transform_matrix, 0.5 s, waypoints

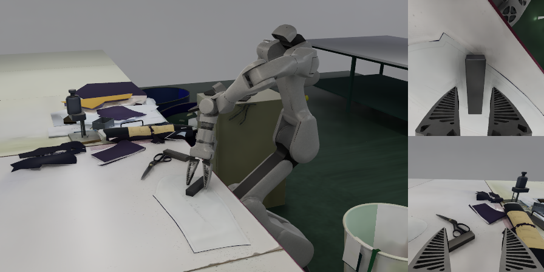R 354 -268 196, 93 -2 -37, -1 -100 2, 119. L 487 168 26, 28 26 -93, -68 74 0, 76. Camera 1003 1692 833, -32 -88 -34, -94 34 0
right matrix: 0.375 -0.010 0.927 0.354 0.017 -1.000 -0.017 -0.268 0.927 0.022 -0.374 0.196; gripper: 0.119
left matrix: -0.682 -0.677 0.277 0.487 -0.625 0.736 0.258 0.168 -0.379 0.002 -0.925 0.026; gripper: 0.076

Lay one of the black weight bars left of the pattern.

left matrix: -0.677 -0.682 0.275 0.487 -0.631 0.731 0.260 0.169 -0.379 0.002 -0.926 0.026; gripper: 0.000
